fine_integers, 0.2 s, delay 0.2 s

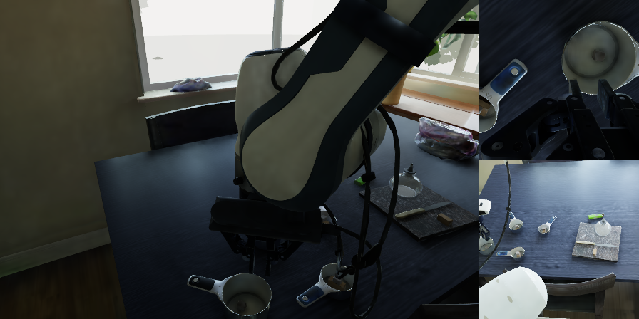R 495 310 95, 1 2 -100, 62 79 2, 23. Camera 186 513 483, 79 -42 -45, -47 -88 0
49543,30960,9539,10234,29697,296,2302

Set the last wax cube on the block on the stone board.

49305,32806,8710,9788,29826,-14,2286
